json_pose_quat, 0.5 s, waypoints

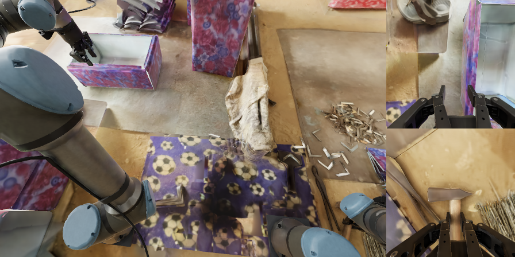R 78 -610 23, -1 0 -100, -51 -86 0, 24. L 652 557 310, 7 1 -100, 100 3 7, 50. Camera 77 7 802, 45 8 -89, 9 -99 -4
{"right": {"position": [0.078, -0.610, 0.023], "rotation": [0.001, -0.965, 0.263, 0.003], "gripper": 0.024}, "left": {"position": [0.652, 0.557, 0.310], "rotation": [0.023, 0.695, 0.718, 0.030], "gripper": 0.050}}

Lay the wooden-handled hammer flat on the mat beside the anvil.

{"right": {"position": [0.080, -0.612, 0.043], "rotation": [0.001, -0.965, 0.261, 0.003], "gripper": 0.000}}
